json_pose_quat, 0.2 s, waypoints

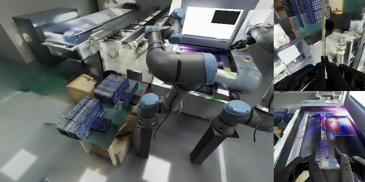R 621 -435 545, 20 78 -59, 97 -25 0, 50. L 458 262 623, 52 39 -76, 38 69 62, 4. Camera -579 292 1007, 74 8 -67, 11 -99 0
{"right": {"position": [0.621, -0.435, 0.545], "rotation": [0.277, -0.706, -0.544, -0.358], "gripper": 0.050}, "left": {"position": [0.458, 0.262, 0.623], "rotation": [0.203, 0.277, 0.896, 0.281], "gripper": 0.004}}

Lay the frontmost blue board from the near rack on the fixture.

{"left": {"position": [0.532, 0.164, 0.613], "rotation": [0.243, 0.426, 0.827, 0.274], "gripper": 0.000}}
